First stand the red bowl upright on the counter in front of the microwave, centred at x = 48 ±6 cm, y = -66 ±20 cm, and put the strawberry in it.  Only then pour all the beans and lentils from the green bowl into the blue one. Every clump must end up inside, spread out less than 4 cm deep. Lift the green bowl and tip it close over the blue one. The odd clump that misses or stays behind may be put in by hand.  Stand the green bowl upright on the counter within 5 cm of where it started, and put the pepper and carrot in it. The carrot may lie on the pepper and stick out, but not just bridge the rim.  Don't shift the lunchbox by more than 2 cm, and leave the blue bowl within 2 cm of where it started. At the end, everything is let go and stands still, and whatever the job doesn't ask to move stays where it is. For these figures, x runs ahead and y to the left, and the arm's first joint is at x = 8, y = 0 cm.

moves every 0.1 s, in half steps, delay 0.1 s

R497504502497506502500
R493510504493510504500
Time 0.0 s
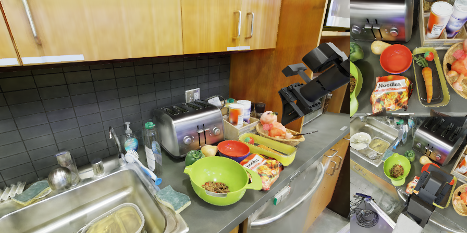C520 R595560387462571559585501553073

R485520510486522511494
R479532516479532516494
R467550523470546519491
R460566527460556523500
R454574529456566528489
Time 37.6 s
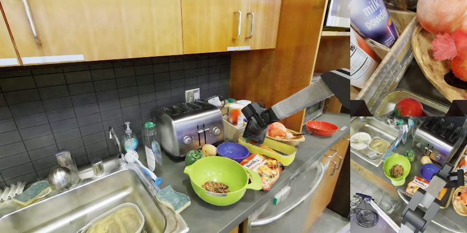C520 R590609442523563574587522455040

R497398499508500505500
R496396500510500505500
R494410502510500505500
R494428502510500505500
R496442500510500505500
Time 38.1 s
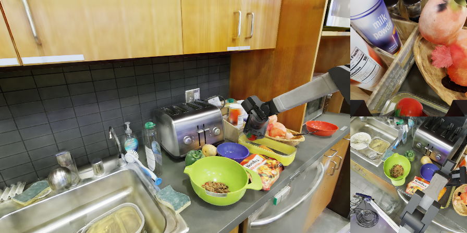C520 R590602442524563574587521455040

R496444500510500505500
R494444502510500505500
R494444502510500505500
R495446503510500505500
R495458503508500505500
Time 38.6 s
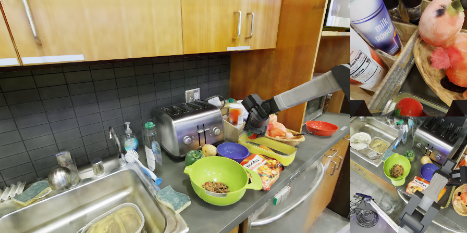C520 R590598442523562575587523455040

R496480500
hold
R497508499
R497508499
R500508500
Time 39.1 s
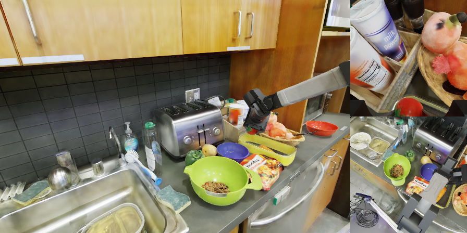C520 R589594442522560577586525456040

R501508502
R501508502
R501508502
R501508502
R502510499
R502512499
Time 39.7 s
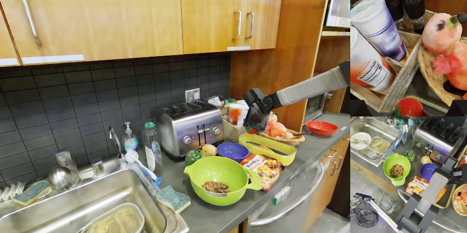C520 R589594442522560577586525456040

R502512499
R502498499
R502486499
R507458493
R514434489
R540414463
R563390439502500499500
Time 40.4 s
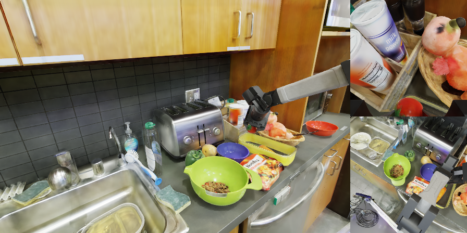C520 R590591441523562575587522455040

R594368420502498499500
R616368410499496498500
R645404423491496494500
R663442432485494488500
R671486449479490485500
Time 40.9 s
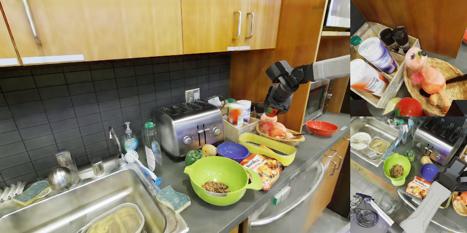C520 R611564429524559577586525455040

R671512460473484484500
R669518471474480486500
R663514477477476486500
R656512484481474488500
R650508490483474487500
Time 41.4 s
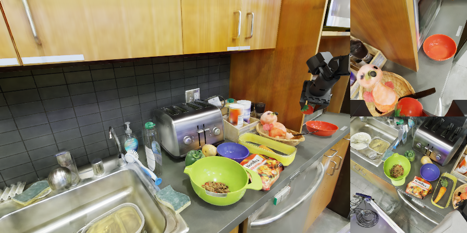C520 R649566427529567568587511452040

R640516520486474490500
R635526549486474490500
R620552581489476493500
R606568596490478495500
R588574610493480497500
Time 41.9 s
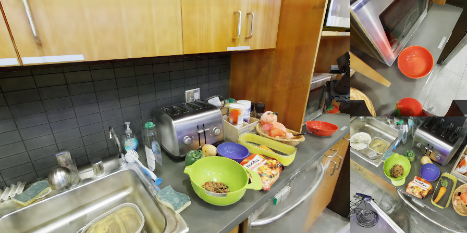C520 R678573436528572564590502457040

R580570620498484497500
R578570619498486497500
R579572613498490497500
R561592575497492499500
R542614537494494502500
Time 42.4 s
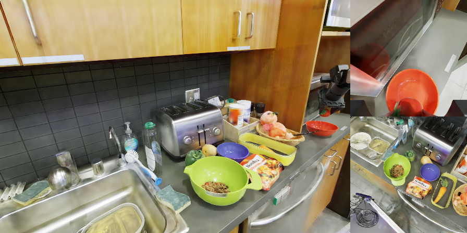C520 R693587463527570566592500462040

R521616503492494503500
R515606505
R513586506
R515566509506496498500
R516542511506496498500
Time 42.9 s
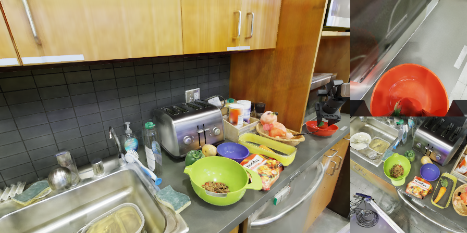C520 R693604462525575561593500463040

R515526509506496498500
R514520508506496498500
R514522503
R513524501503498501518
R512524497500498500518
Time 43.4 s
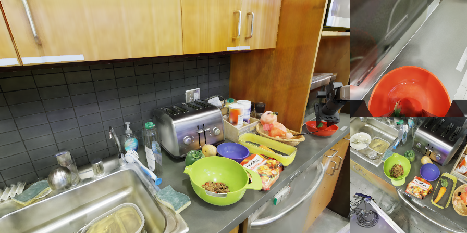C520 R694605463525573564593500463046

R511520498500498500512
R510518496
R505516497
R499510498
R497504499
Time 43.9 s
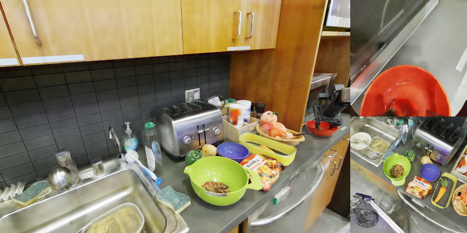C520 R696608463525573564593500464059

hold
R497496502
R498496501
R498496501
R498496501
R498496501
R498496501
R498496501
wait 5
R501484497
R500472496
R497440492
R495410489
R474382469503498501495
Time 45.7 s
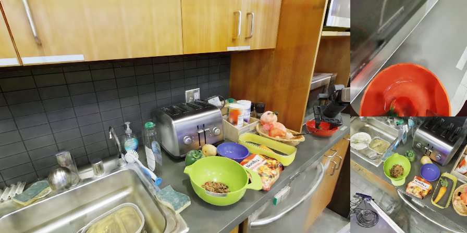C520 R695606462524574563593500464059

R452360447504496500495
R420348415506494498492
R391344403510492496495
R373354400512490497489
R372368406512490497500
